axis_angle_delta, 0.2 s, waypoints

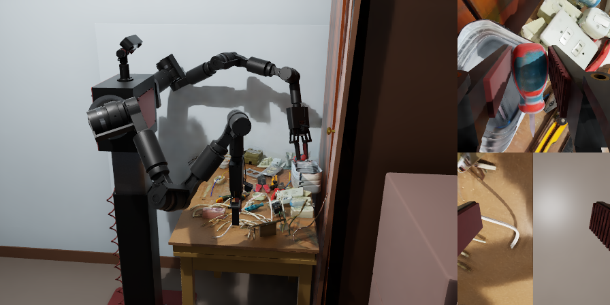R 443 -436 113, 1 0 -100, -1 -100 0, 86. L 690 54 171, 14 -40 -91, -84 -53 11, 32. Camera 551 -1776 847, -10 93 -34, 99 10 0

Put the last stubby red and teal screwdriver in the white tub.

right position: 0.0 0.0 0.0; rotation: 0.75 0.11 0.65 0.1
left position: 2.6 1.6 0.8; rotation: -0.51 -0.18 0.84 4.8; gripper: 0.0
